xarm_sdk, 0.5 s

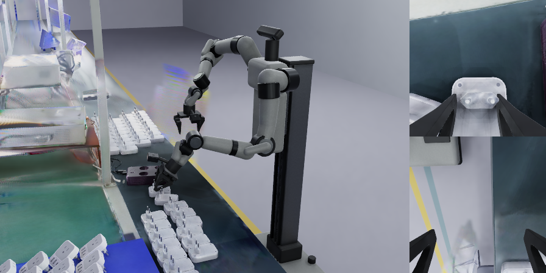R 307 -189 125, 2 -1 -100, 100 -2 2, 89. L 560 154 35, 63 -12 -77, -18 -98 1, 40. Camera 921 1695 819, -32 -88 -34, -94 35 0
right.set_servo_cartesian([307.5, -188.8, 125.3, 179.1, 0.8, 88.9])
right.set_gripper_position(844)
left.set_servo_cartesian([559.8, 154.5, 34.8, 179.5, -40.0, -10.0])
left.set_gripper_position(382)

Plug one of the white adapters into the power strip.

right.set_servo_cartesian([309.8, -188.5, 126.2, 178.8, 0.8, 89.1])
left.set_servo_cartesian([561.2, 150.5, 36.1, 179.3, -40.1, -10.5])
left.set_gripper_position(0)
